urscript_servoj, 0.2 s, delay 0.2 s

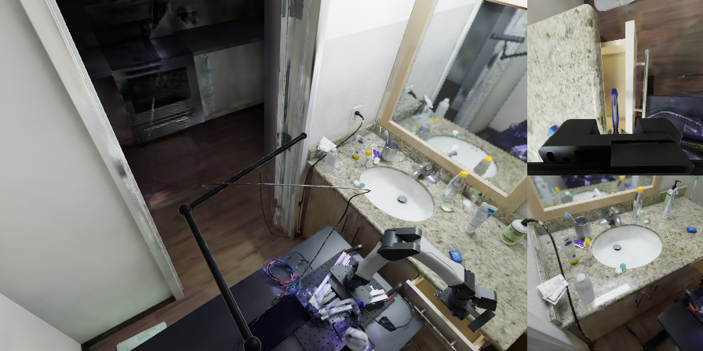R joints -60 99 72 -47 -12 37, 224 -261 35, 31 -13 -94, -94 7 -32, 16. Camera -613 -234 1185, 39 58 -72, 83 -56 0
servoj([-1.0397, 1.7305, 1.2642, -0.8244, -0.2076, 0.6485])
rq_move(201)

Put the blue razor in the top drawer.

servoj([-1.0781, 1.8182, 1.2570, -0.7625, -0.3429, 0.6002])
rq_move(255)
